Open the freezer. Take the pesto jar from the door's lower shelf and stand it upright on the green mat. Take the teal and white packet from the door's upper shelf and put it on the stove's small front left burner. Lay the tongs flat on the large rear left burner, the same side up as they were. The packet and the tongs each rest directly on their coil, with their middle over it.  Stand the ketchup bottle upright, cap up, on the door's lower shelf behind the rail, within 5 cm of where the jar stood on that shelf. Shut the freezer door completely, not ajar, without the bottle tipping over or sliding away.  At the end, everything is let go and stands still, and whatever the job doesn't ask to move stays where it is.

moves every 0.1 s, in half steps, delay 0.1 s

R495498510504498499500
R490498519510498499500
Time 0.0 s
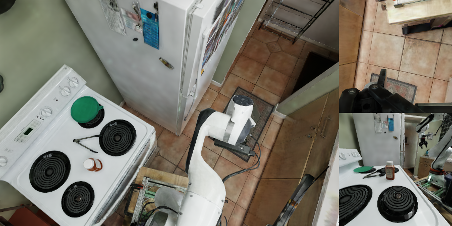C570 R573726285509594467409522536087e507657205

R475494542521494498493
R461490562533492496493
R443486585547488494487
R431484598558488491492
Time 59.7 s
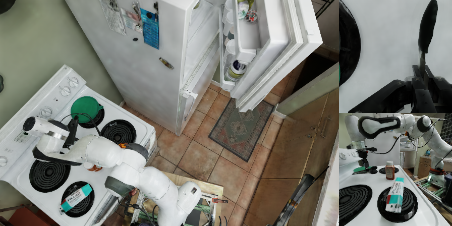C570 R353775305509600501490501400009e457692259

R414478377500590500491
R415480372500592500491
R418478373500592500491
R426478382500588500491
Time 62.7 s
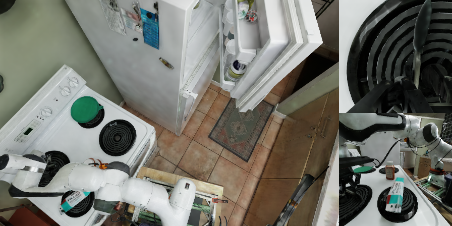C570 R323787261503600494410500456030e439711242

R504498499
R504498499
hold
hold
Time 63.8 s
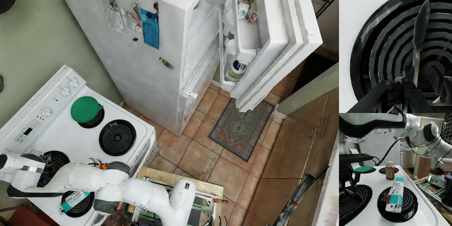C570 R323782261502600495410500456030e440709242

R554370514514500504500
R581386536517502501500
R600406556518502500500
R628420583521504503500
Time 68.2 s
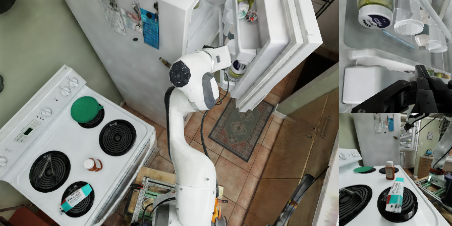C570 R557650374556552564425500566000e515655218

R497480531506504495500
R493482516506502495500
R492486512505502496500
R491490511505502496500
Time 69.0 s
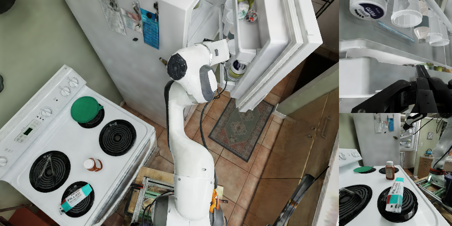C570 R557647378559549564426499568000e514655223

hold
hold
hold
hold
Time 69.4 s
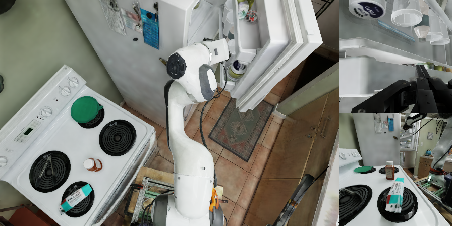C570 R557647379559548564427499568000e514655224

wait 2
R510500499
R521500500500502500500
R540500500
R551498501500504500500
R559498502
R561498504499504498500
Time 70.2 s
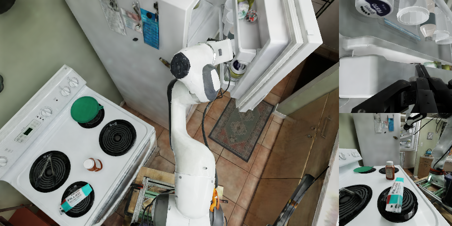C570 R562647378561548563429499570000e515655224

R565498500499504498500
R570498499499504498500
R576496493499506498500
R587496489497508500500
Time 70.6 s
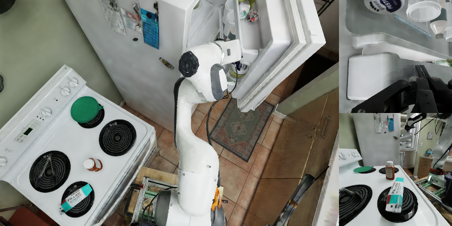C570 R570647377564548560432498573000e515655226

R592498488497508500500
R590498489497508500500
R587498489497506500500
R583498490497506500500
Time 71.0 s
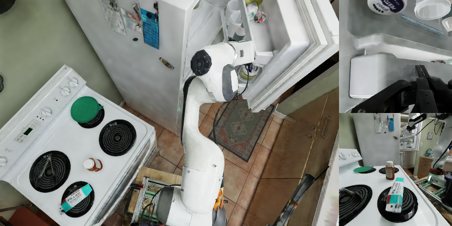C570 R583646374568548556437499578000e517655227

R582498491497506500500
R580498490497506500500
R574498492498504501500
R570500493498504501500
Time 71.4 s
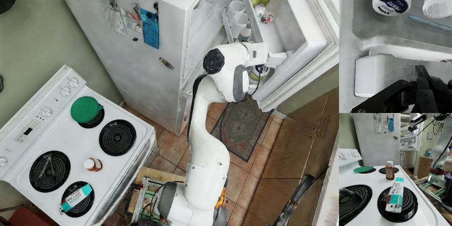C570 R595646372571548552442499581000e518656230

R545506494497504500514
R520512493497506500505
R492530488497514500519
R473544478498522501510
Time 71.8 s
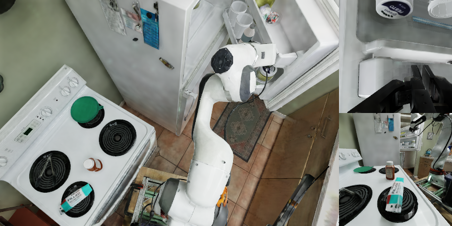C570 R601647371573548549445499584009e519656231

R469572482498528501535
R470594486500530503525
R481612490500532503540
R492622494500534500538
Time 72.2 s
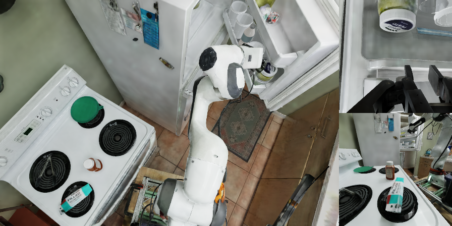C570 R598656370580547538457499590033e518656233

R496612495500530500540
R496600498500526500534
R495572494500520500530
R495550491500514500520
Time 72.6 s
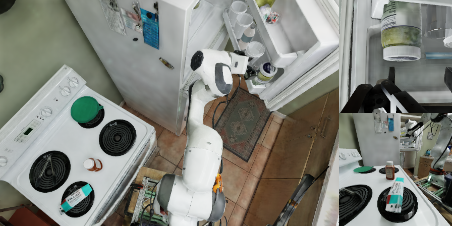C570 R599672371585547526471499596072e517657237

R492526488498508501510
R491514487
R491508487
R491506487
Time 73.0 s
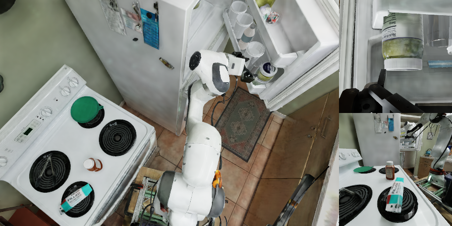C570 R599676371586546523475498597087e517657239

R491506487
R490506488
R491504489
R495502491
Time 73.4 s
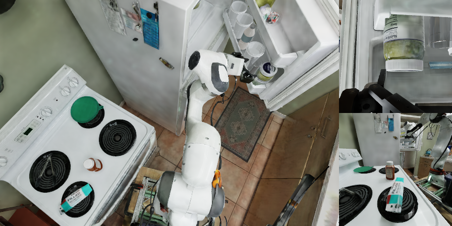C570 R598677370586547522476499597087e517657239

R498502491
R500500494
hold
hold
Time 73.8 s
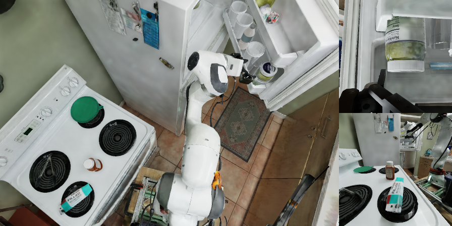C570 R597677369586547522476499597087e517657238

hold
hold
hold
hold
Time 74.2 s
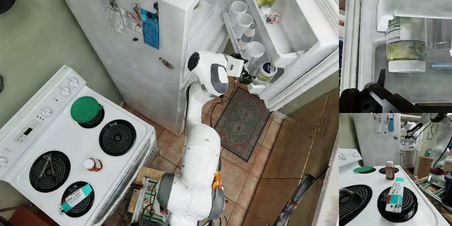C570 R598677369586547522476499597087e517657237

hold
R514500504
R526498506
R554496512
R579492519
R589496527
R591498533500494500500
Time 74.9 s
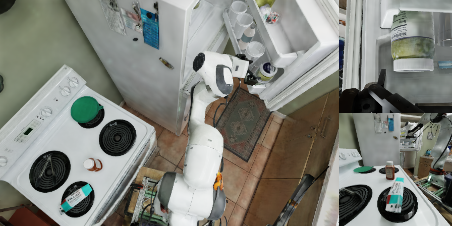C570 R604676368586547521477498597087e518657238

R582506538497494500500
R575512539497494500500
R569516538
R568516540
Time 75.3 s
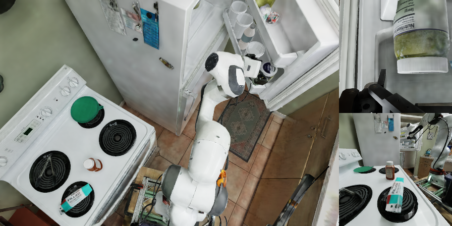C570 R615678370586547522477498597087e521658242

R555516534
R544516531
R528522526
R518526521
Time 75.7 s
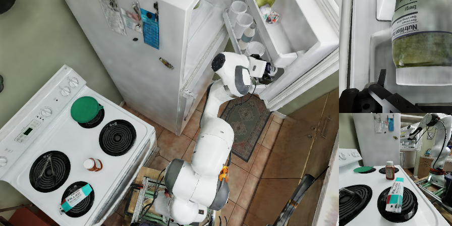C570 R622682372586547522476498597087e523660246

R513530518
R510536515
R510536512
R511534509
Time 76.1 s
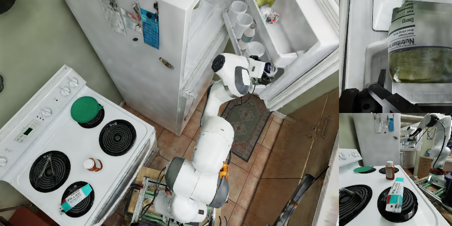C570 R622686373585548522476499597087e523660248

R512522508
R512512508
R511504507
R511500507
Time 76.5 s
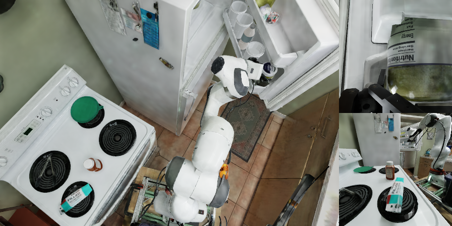C570 R622690373585548522475499597087e523661248

R509500508
R507502505
R502502506500500500460
R498500504500500500460
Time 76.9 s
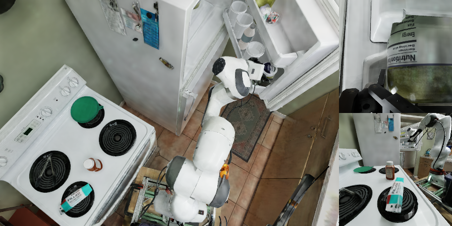C570 R624690374585547523475499597085e524661248

R498498504500500500460
R500498500500502500460
R500498500500502500460
R500498500500502500460
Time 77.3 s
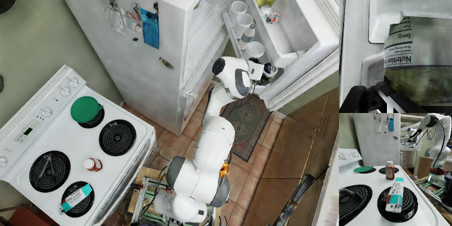C570 R624690374585547523474499597076e524661248

hold
hold
hold
hold
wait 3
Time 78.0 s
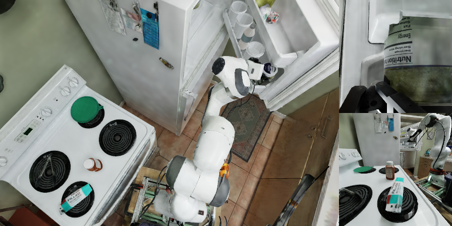C570 R624690374585547523475499597076e524661249

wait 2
R504486502500500494490
R507476505501500492490
R508460509503498482490
R506446510504496473490
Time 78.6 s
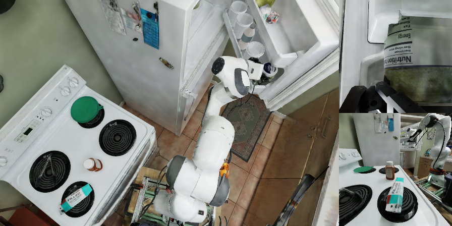C570 R624690375586546522475499597076e524661249

R498436513506494466490
R488430513506492464490
R478432511507488462490
R472440508506488461490
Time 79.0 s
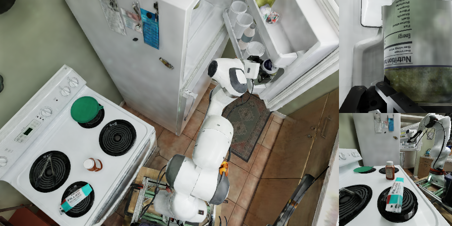C570 R625684377592532524475501597076e523661250

R469448500505486462490
R467452492505486462490
R465456483503486463490
R463458479503488463490
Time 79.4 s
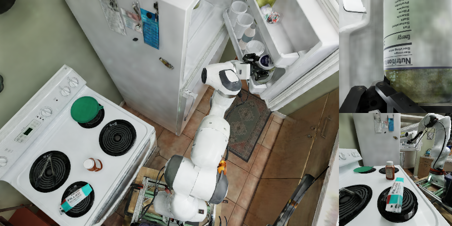C570 R621681381595513529470505595076e522661250

R468462475502490472490
R472464474502494477490
R478466474501496486490
R481468474499498490490
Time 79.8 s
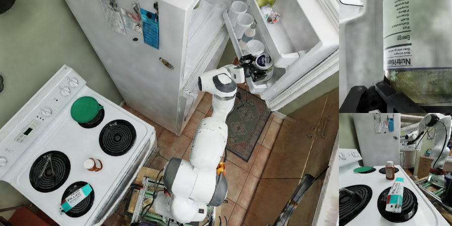C570 R619679381594501533467508594076e521660248

R485468476499498493490
R485470476500498494490
R486470478
R486470478
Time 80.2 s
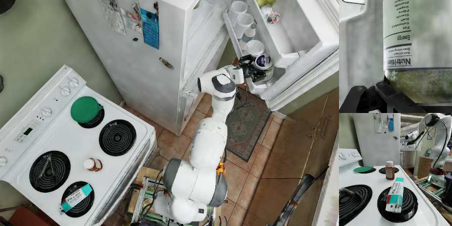C570 R618679381594499534467508594076e521660247

R488474479
R491482484
R497494490
hold
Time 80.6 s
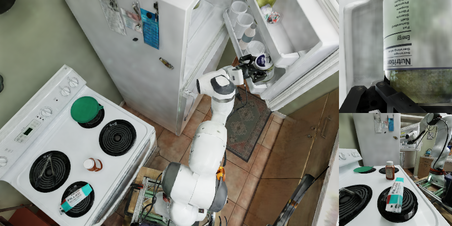C570 R616675378594497534466508594076e520659244

R504506502
R505504506
R504500507
R504498507
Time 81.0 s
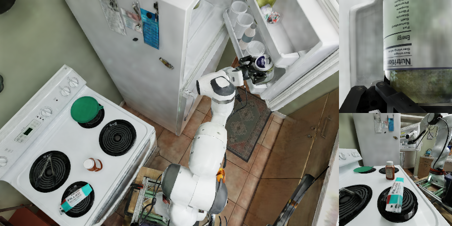C570 R616675377594497534466508594076e520659243

R502498509
R499496508499498493490
R494494508498498488490
R490492506500496482490
R484494503502496477490
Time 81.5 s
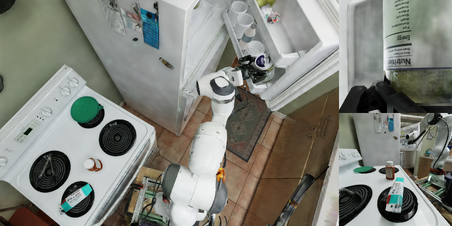C570 R616674378593494535465511593076e520659243

R479496500502494475490
R476496497502494475490
R469492495499492477490
R465488490498490479490
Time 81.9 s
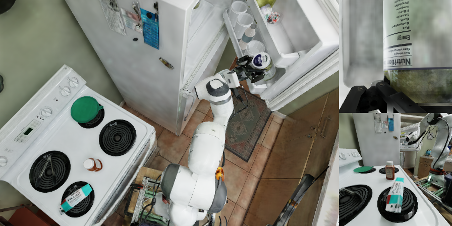C570 R613673379591481538465517592076e520659243

R463476487497490484490
R460464481497490490490
R457456477496492495490
R452452475494492500490
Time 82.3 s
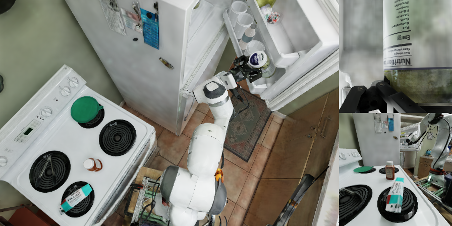C570 R609669379587474543462522590076e519658241

R444460474491492505490
R440470472488490510490
R433486465483488520490
R428498459479484528490
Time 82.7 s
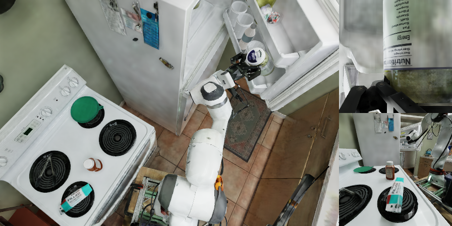C570 R602662378585475546459523588076e518656234

R428504456478484529490
R430506455479484528490
R441506461484486521490
R453508469487488516490
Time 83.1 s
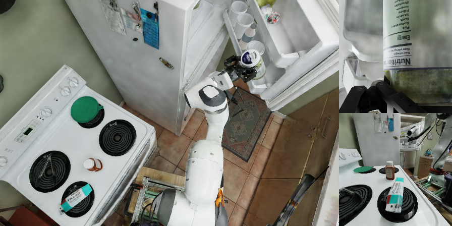C570 R594662373584491553450524583076e517655224

R468508480491492511490
R477508488492494506490
R482506494494496505490
R485504497495496504490
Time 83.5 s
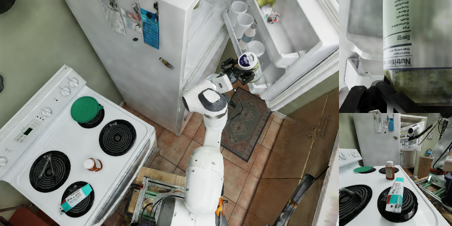C570 R590662371583496556447524581076e517655219

R485502497495496504490
R485500497
R486498496
R492498496
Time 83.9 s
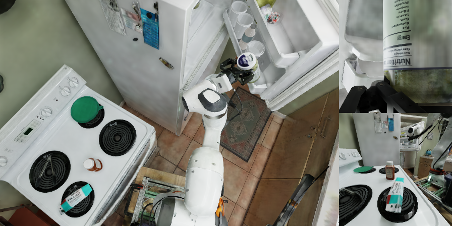C570 R589663371582498557445525580076e517655219

R498500494
R503502497
R506502498
R506502500
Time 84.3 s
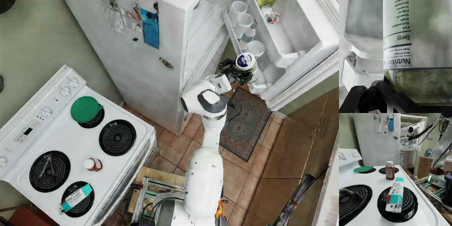C570 R588663370582499557445525579076e517655217

hold
hold
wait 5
R489498496500498506490
R478498490496496511490
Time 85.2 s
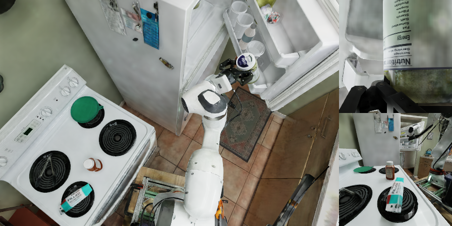C570 R588663370582499557445525579076e516655217

R446494470489490525490
R419488454483484535490
R384482431478476548490
R361480413474470559490
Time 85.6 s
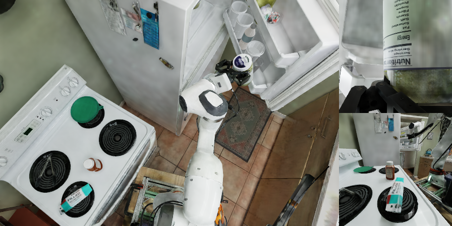C570 R582663368578514560438521576076e516655212

R339490406471466561490
R330504405471464561490
R322528420472464550490
R316546438474462543490
